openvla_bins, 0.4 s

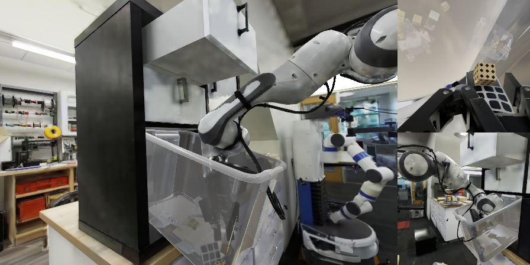R 68 277 472, 6 81 -58, -81 -29 -50, 41. Camera 337, -5 -100 4

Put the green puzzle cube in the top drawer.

127 132 126 126 132 124 115
